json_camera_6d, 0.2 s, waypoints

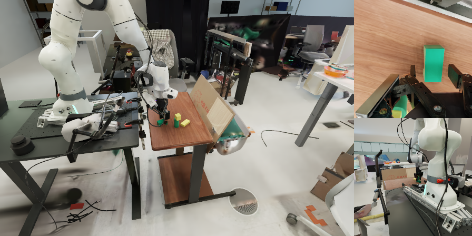R -83 10 1067, 0 81 59, -49 -51 71, 57. Camera 668, 1 -81 -58
{"arm": {"position": [-0.083, 0.010, 1.067], "rotation": [-0.870, 0.291, -0.397, -0.493, -0.507, 0.707], "gripper": 0.057}}

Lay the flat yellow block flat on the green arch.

{"arm": {"position": [-0.073, -0.031, 1.074], "rotation": [-0.866, 0.282, -0.412, -0.499, -0.512, 0.699], "gripper": 0.058}}
